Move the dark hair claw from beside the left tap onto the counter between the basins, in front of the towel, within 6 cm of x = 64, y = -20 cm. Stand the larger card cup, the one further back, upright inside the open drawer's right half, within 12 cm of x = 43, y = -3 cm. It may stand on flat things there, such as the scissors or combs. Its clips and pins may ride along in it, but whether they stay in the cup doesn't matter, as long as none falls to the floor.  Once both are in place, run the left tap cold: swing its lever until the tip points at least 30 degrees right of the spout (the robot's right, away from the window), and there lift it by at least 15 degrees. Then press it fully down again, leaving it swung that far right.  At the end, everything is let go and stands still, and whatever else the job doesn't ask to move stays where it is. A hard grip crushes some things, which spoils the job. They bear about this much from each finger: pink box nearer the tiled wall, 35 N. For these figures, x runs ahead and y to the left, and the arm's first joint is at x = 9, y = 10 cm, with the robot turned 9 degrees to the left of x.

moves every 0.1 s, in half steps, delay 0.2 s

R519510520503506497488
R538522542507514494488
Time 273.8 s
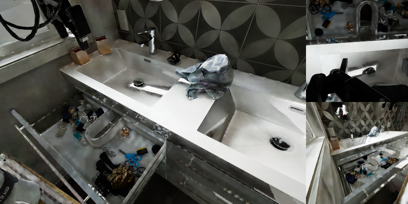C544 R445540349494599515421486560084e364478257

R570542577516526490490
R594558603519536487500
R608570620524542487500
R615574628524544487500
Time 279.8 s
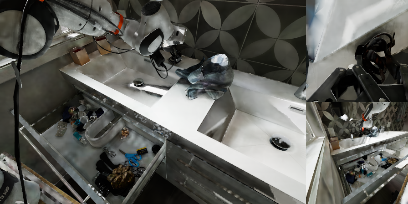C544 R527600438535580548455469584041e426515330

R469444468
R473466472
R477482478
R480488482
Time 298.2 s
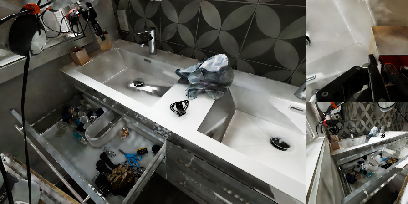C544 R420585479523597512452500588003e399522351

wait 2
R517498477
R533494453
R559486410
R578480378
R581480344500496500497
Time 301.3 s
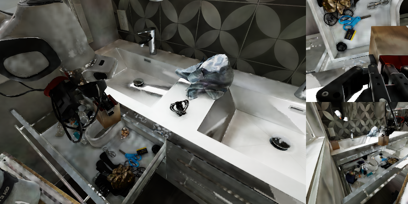C544 R456600337510599509435500576003e363475283

R534688513510496493497
R534674527508496493497
R537662539506494492497
R539636553507494490497
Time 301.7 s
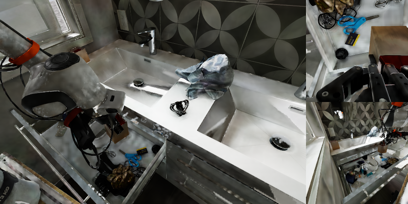C544 R459628334514598515435498576003e392477293

R539618558509496491497
R533580548508498493497
R523548541507498494497
R517522534506496496497
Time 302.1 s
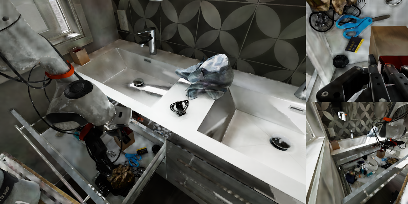C544 R463645338517597516434499575003e414486300

R513504530506496496497
R510498527504496495497
R507498523504496495497
R504500520503496497497
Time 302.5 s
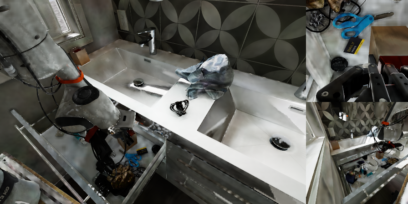C544 R464648340517597517434499575003e421491301

R501502512
R502504505
hold
hold
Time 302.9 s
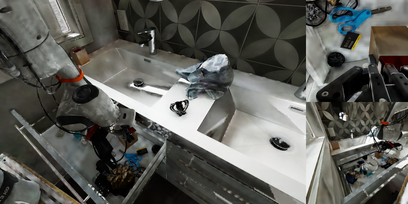C544 R465647342518597518433498574003e422491301

hold
hold
hold
hold
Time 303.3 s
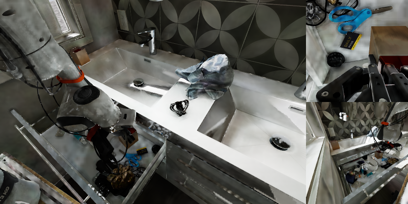C544 R465648342518597519433498574003e424492301

R503516503
R507532510
R508544510
R508550510
R508550506
R507546503
R506534501
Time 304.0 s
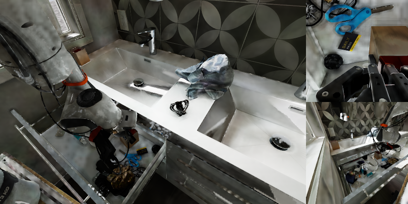C544 R465652344518597519433497574003e427496301

R506522501
R504512500
R504504500
R503502497
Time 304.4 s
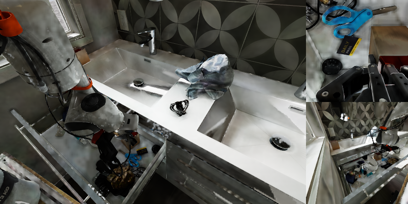C544 R466657344517597520433497574003e432500302

R502502496
hold
hold
hold
